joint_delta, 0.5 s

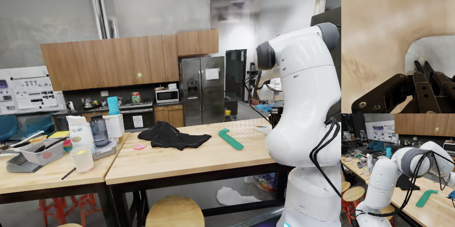R joints -18 21 -27 -112 11 130 63, 436 -421 48, -3 1 -100, 91 -42 -3, 9. Camera -216 455 451, 94 -24 -25, -27 -96 -9

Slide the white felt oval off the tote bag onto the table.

R568431509373476584572491
